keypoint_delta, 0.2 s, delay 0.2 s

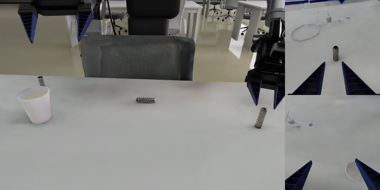R -201 107 462, 9 61 -79, -99 0 -11, 103. L 332 284 456, -44 32 -84, -89 0 46, 41. Camera 334, 0 49 87, 100 0 0

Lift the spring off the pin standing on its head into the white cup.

L479525473503499498495500503
